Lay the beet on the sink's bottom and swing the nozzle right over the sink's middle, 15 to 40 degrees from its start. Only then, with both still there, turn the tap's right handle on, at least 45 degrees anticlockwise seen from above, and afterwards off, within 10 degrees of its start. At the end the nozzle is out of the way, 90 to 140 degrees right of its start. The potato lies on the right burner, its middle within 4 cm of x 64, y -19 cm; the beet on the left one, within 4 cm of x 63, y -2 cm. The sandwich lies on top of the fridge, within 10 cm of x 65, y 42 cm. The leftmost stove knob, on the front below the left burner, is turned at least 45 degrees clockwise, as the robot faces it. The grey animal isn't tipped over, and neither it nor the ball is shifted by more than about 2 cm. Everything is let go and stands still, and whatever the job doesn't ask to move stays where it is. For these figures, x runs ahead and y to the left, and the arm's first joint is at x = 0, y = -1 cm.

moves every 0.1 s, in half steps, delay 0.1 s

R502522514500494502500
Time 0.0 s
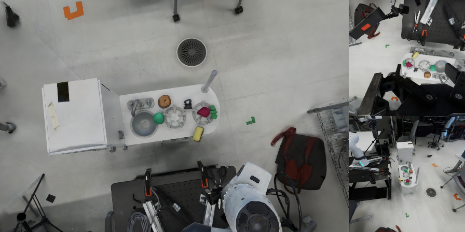C584 R540691216510600500404509473088e515621097

R504546528500488502500
R504568544500482504500
R506582552500478506500
R506588556500476506500
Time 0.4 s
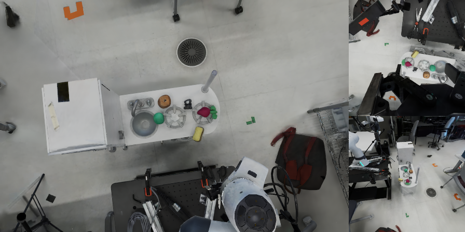C584 R541697219509600501405509469088e516620100

R506564542500482504500
R504562542500480506500
R502562546500478506500
R502572552502476508500
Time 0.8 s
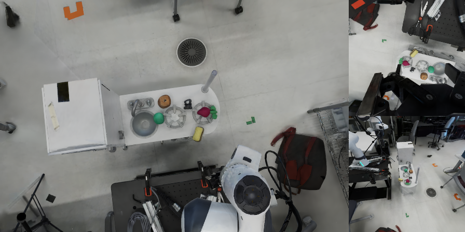C584 R542709227507600501409507459088e518618109

R502558542500482506500
R502564544500482506500
R502566548500480508500
R502574554502476508500
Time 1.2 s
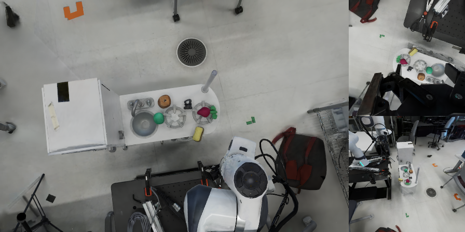C584 R542718232506600502413506452088e518617117

R504558544502482506500
R506562548500480506500
R504564552500478506500
R506570560502476508500
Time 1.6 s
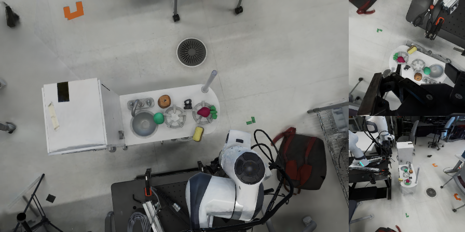C584 R542730238502600502418503442088e519616128

R508554552500482506500
R510558556500482504495
R510562560500480504495
R510570566502476504495
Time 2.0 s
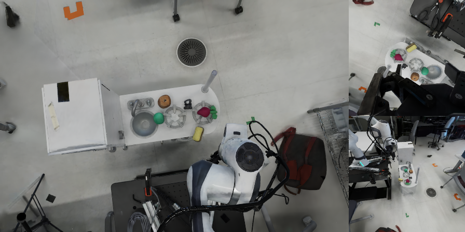C584 R543739244499600502424501435083e518618140

R510558554502480504500
R512562556500480504500
R512564560500478504500
R512572566502476504500
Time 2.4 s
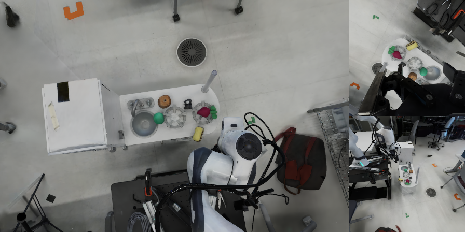C584 R543749249496600502431499428082e516621152

R512558556502482502500
R512564558502480502500
R512568560502478504500
R512574566502476506500
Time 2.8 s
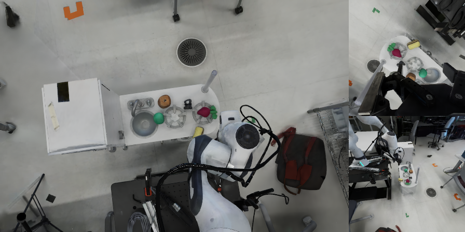C584 R544759256495600502438498421082e515625163

R514560556502482504500
R514564560502482504500
R512568562502480506500
R512574568504476508500
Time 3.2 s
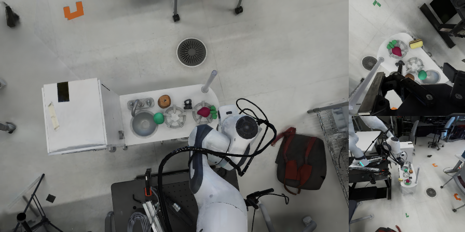C584 R545769262493600501446497416082e515632173

R512560558504482506500
R514566560504482506500
R512570564504480506500
R510576570504478506500
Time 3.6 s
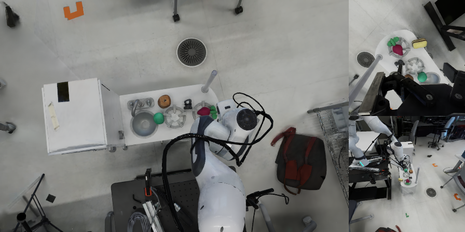C584 R546778267491600500454496412082e517638181

R508562560504482506500
R510566562502482506500
R510570564504480506500
R508576570504478508500
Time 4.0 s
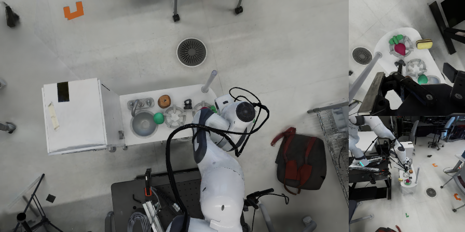C584 R546787273490599499462495408082e520647189

R508562558502482508500
R506568556502482508500
R504572554502482508500
R502580556502478510500
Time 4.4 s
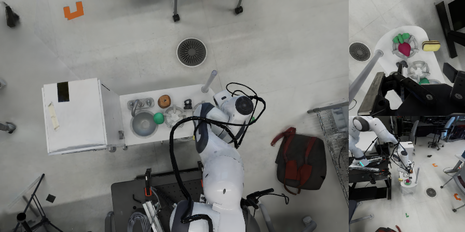C584 R547798279488599499471496404082e522657195

R502564546500482508500
R502570542500482508495
R500576540500482508495
R498586540500480508500
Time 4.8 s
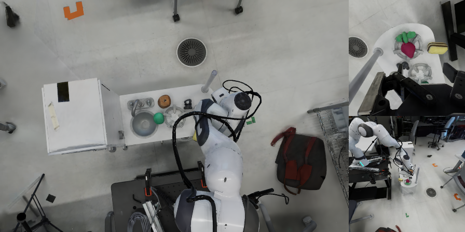C584 R547808284486599498479495402080e525668200

R500570534500484506500
R500572528500484506500
R498570524500484506500
R496566522500484506500
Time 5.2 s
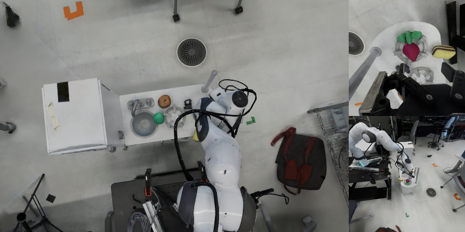C584 R545821287484599497487495401077e527680203

R496560520500486506500
R498548518502488506500
R498538516502490504500
R500530514502492504500
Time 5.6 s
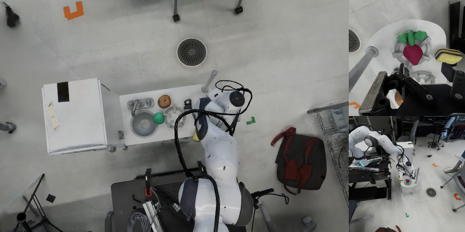C584 R544830287483598496492495401077e528688204

R500524514500492504500
R500520514500492504500
R500520512500494504500
R500518510500494504500
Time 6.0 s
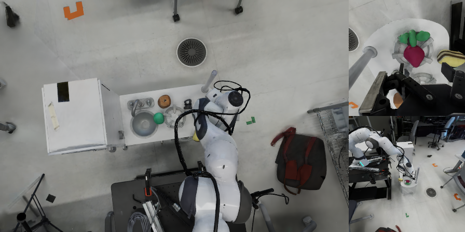C584 R544833288483598496494495400077e528692205

R500518508500494504500
R500514508500494504500
R502508508500494504500
R502502508
